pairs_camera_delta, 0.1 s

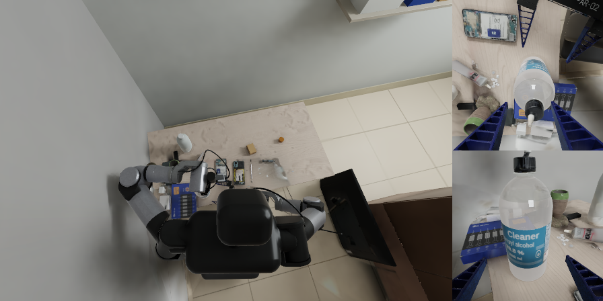R -65 252 1150, -97 -14 19, 20 -92 33, 103. L -117 184 1038, 3 28 96, 16 95 -28, 59. Camera 1279, 1 -33 -94

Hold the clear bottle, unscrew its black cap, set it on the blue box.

R: position x=+0 y=+0 z=+0 grip=+1 | L: position x=-5 y=+3 z=-10 rotation rx=+0.1 ry=+0.4 rz=+6.0 grip=-2
